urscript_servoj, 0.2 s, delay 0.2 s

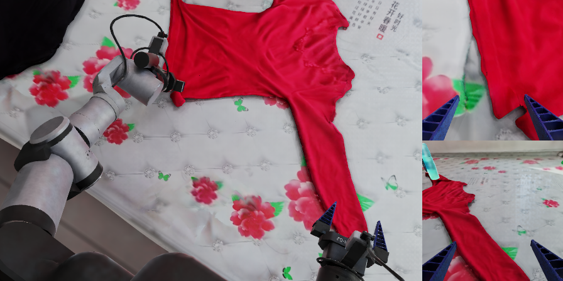R joints 10 -15 9 -108 -10 14 -87, 445 -217 167, 95 14 -27, 14 -99 -1, 103. L joints -45 35 -25 -34 40 40 72, 532 405 30, 48 14 -87, 27 -96 -1, 93. Camera 143 -14 1185, 25 16 -95, 54 -84 0
servoj([0.1800, -0.2622, 0.1646, -1.8837, -0.1752, 0.2464, -1.5214]) # right
rq_move(0) # right
servoj([-0.7918, 0.6082, -0.4358, -0.5996, 0.6974, 0.6995, 1.2535]) # left
rq_move(25) # left

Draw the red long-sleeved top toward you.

servoj([-0.8217, 0.5796, -0.4339, -0.5093, 0.7218, 0.6561, 1.3022]) # left
rq_move(26) # left
